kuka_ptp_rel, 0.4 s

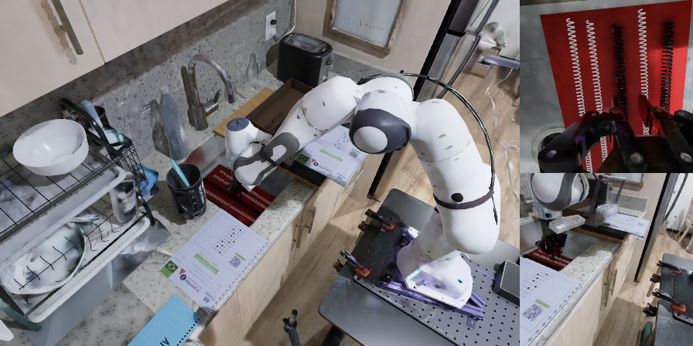R joints 10 41 -1 -103 1 144 13, 641 103 81, -1 1 -100, 10 99 1, 28. Camera 157 654 1074, 38 -52 -77, -81 -59 0

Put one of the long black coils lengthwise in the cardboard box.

PTP_REL {A1 -0.33, A2 0.45, A3 0.37, A4 -0.14, A5 0.08, A6 0.74, A7 -1.36}
GRIP(27.4)
